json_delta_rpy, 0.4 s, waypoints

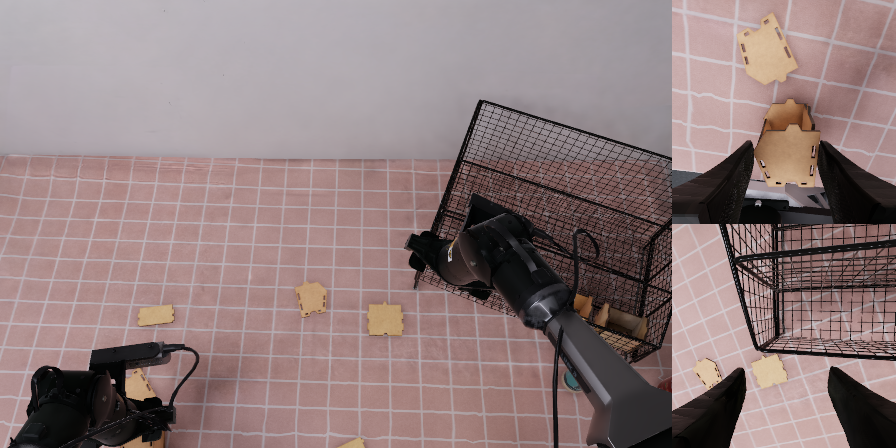R 364 -150 148, 25 10 -96, -38 -91 -19, 64. L 155 283 74, -1 1 -100, 13 -99 -1, 51. Camera 18 8 939, 47 0 -88, 0 -100 1

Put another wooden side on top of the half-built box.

{"right": {"position": {"x": 0.0, "y": 0.0, "z": -0.1}, "rotation": {"roll": 0.0, "pitch": 0.0, "yaw": -0.1}, "grip": 0.66}, "left": {"position": {"x": 0.8, "y": 1.2, "z": -2.7}, "rotation": {"roll": 0.0, "pitch": -0.6, "yaw": -0.3}, "grip": 0.40}}
